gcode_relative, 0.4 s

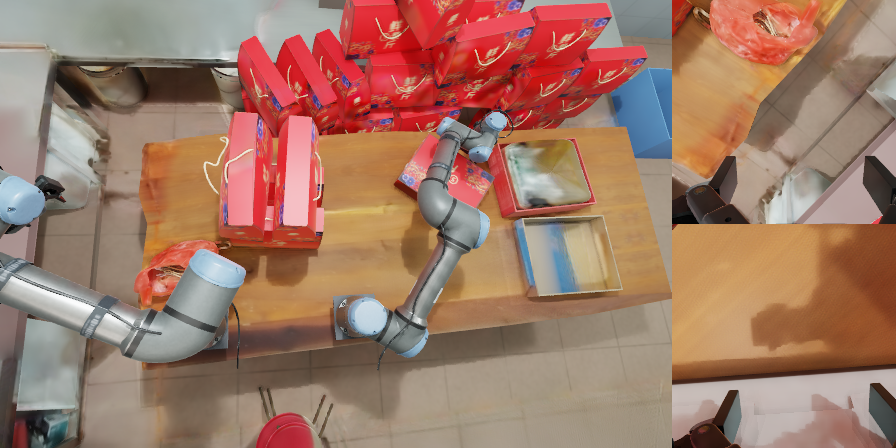R 679 -823 85, -1 1 -100, -63 -78 0, 88. L 305 568 575, 0 0 -100, -65 76 0, 88. Camera 13 -13 1515, 24 -15 -96, -6 -99 13

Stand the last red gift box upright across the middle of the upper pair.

T1 G91 G1 X-45.3 Y36.7 Z-0.5 A0.9 B1.3 C0.0 S87.6
